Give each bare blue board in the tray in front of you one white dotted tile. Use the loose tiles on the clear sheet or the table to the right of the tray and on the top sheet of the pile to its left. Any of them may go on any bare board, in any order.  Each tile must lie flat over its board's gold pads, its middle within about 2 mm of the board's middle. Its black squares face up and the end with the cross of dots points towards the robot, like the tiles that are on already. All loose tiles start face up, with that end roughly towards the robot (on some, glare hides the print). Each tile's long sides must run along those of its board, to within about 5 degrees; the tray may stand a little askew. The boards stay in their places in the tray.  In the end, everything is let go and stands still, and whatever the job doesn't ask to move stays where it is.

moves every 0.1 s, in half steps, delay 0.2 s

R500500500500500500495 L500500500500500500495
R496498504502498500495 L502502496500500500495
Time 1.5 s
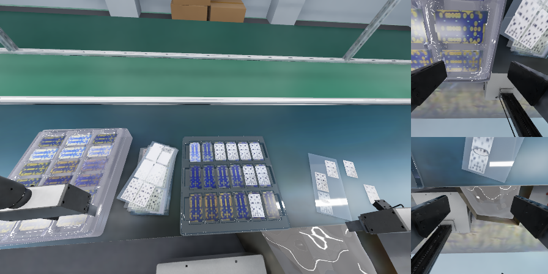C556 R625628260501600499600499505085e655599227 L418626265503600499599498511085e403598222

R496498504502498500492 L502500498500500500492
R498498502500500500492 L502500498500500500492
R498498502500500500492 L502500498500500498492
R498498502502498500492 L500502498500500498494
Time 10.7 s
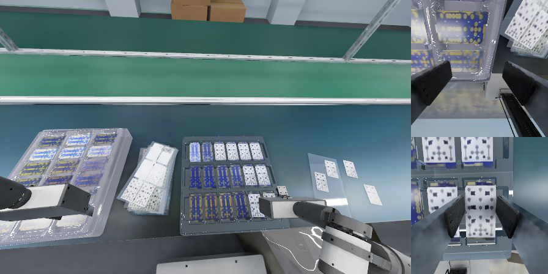C556 R568650282500594533600499503042e622607229 L417626265502600499599498512071e403598222

Re498502496
hold
hold
hold
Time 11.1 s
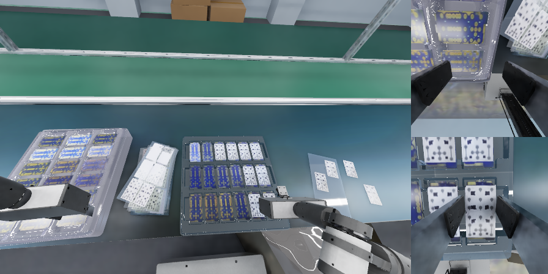C556 R568650282500594533600499503042e621608228 L417626265502600499599498512071e403598222

hold
R500500500500500500514
hold
R500500500500500500495
R500500500500500500492
hold
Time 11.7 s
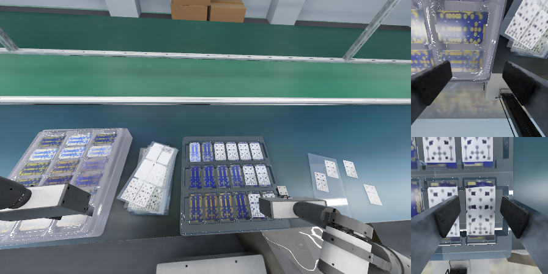C556 R568650282500594533600499503050e621608228 L417626265502600499599498512071e403598222

hold
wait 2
R500490500
R500480500
R500478500
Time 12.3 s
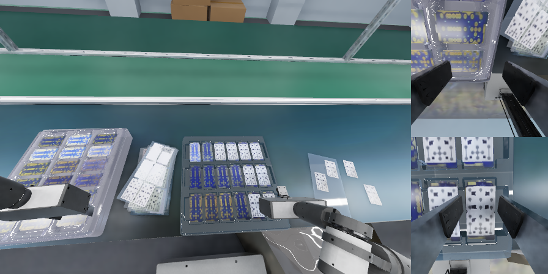C556 R568649281500594533600499503048e621607228 L417626265502600499599498512071e403598222

R500480500
R500490500
hold
hold
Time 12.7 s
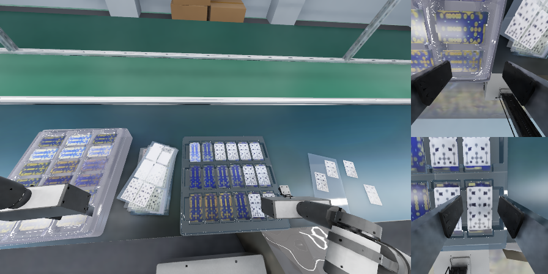C556 R568646281500594533600499503048e620607229 L417626265502600499599498512071e403598222

hold
R509500509e504500500
R540504531500506500500e518502497
R580508556500514502500e534504494
R619510571498518502500e547506491
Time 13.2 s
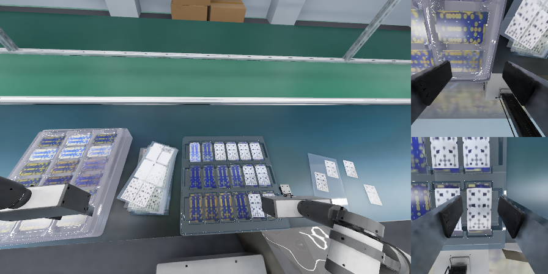C556 R571646284500594533600499502048e622607229 L417626265502600499599498512071e403598222

R649510575500520502500e553506488
R668510568502520502500e557508482
R673512555500520500500e553504482
R658510539500518500500e545502485
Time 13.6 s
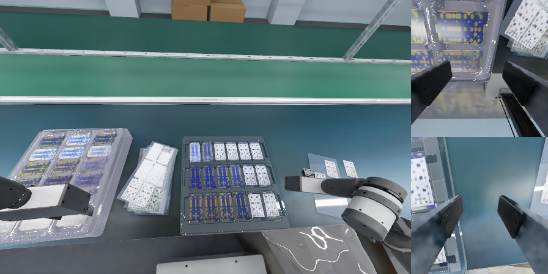C556 R602648300503594533599501489048e632608227 L417626265502600499599498512071e403598222

R625506523502514500500e535502486
R578504510502510500500e521502489
R530502504e508500497
R504500500
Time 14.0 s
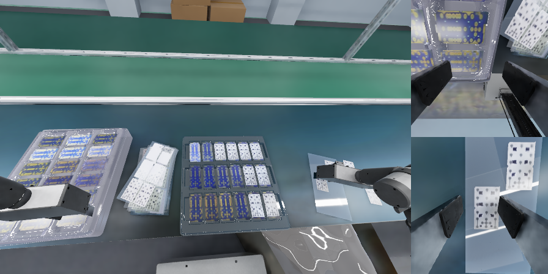C556 R629649306507594533598501478048e640609224 L417626265502600499599498512071e403598222

hold
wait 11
R498508502e496502498
R496526500e491508489
R494528498e491510487
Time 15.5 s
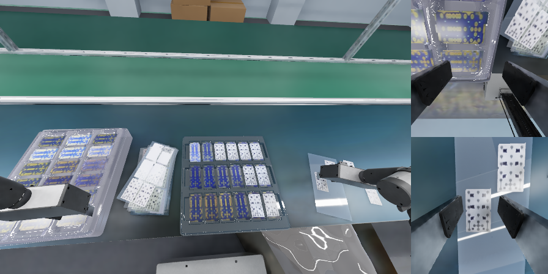C556 R629650306507594533598501478048e640609223 L417626265502600499599498512071e403598222

R496514498e496504494
hold
hold
hold
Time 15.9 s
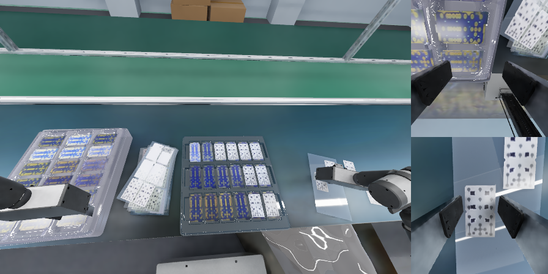C556 R628654306507594533598500478048e639610221 L417626265502600499599498512071e403598222

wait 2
R500502500
R500502500500500500495
R500502500500500500495
R500500500500500500492
R500500500500500500492
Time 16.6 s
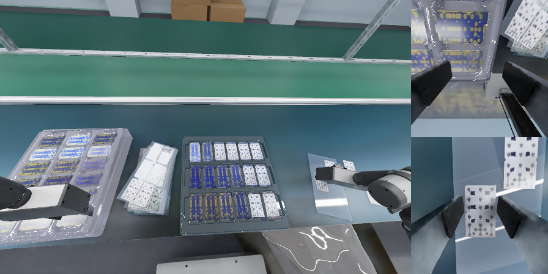C556 R628654306507594533598500478044e639610221 L417626265502600499599498512071e403598222

R500502500500500500492
R500502500500500500495
R500500500500500500495
R500488500500500500506
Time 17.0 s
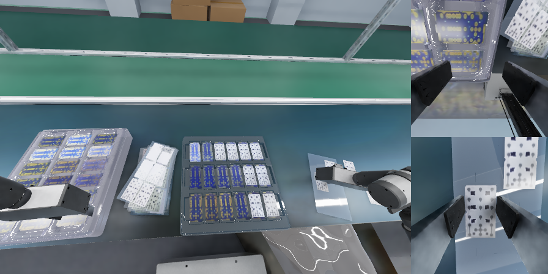C556 R628654306507594533598500478042e639610222 L417626265502600499599498512071e403598222

R500476500
R500472502
R500482502
R500494500
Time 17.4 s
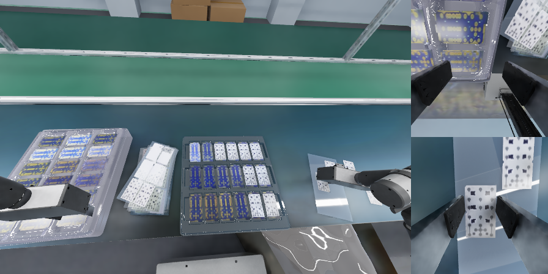C556 R628651305507594533598500478042e639610222 L417626265502600499599498512071e403598222

hold
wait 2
R488500501e498500502
R454498505500496502500e489496509
R409494505500492506500e477492518
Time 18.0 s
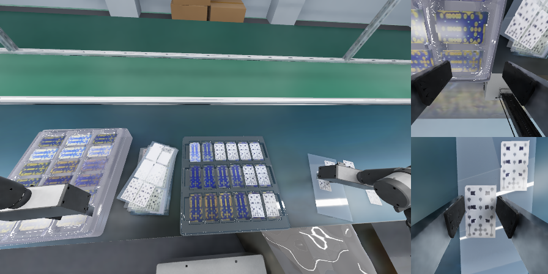C556 R628650305507594533598500478042e638609224 L417626265502600499599498512071e403598222

R371492503501488508500e464490525
R344490495502484506500e456484531
R327488481500484504500e447478538
R320488467498484504500e441474538
